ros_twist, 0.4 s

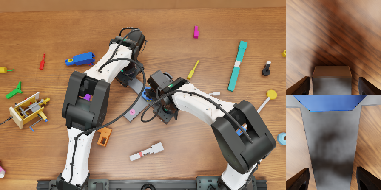R 271 -65 22, 4 0 -100, 71 -71 2, 58. L 414 79 20, 3 0 -100, 72 -70 2, 58. Camera 21 36 913, 34 -1 -94, -2 -100 0

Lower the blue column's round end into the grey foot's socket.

right_twist: {linear: {x: 0.001, y: 0.001, z: 0.016}, angular: {x: 0.00, y: -0.02, z: -0.01}}
right_gripper: {position: 0.058}
left_twist: {linear: {x: 0.001, y: 0.000, z: 0.037}, angular: {x: 0.00, y: -0.01, z: 0.00}}
left_gripper: {position: 0.058}
